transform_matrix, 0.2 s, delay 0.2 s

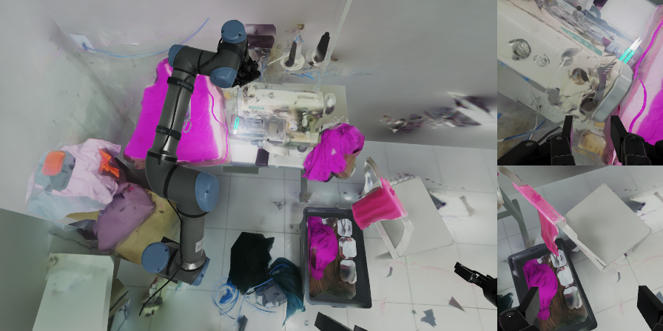R 378 -536 409, 47 1 -88, -1 -100 -1, 88. L 768 424 415, 19 -2 -98, -75 64 -16, 36. Camera 100 116 1325, 34 14 -93, 39 -92 0
right matrix: 0.882 -0.009 0.471 0.378 -0.014 -1.000 0.007 -0.536 0.471 -0.013 -0.882 0.409; gripper: 0.088
left matrix: -0.635 -0.748 0.194 0.768 -0.764 0.645 -0.017 0.424 -0.112 -0.159 -0.981 0.415; gripper: 0.036

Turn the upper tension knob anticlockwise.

left matrix: -0.635 -0.747 0.197 0.767 -0.764 0.645 -0.017 0.423 -0.114 -0.162 -0.980 0.418; gripper: 0.037
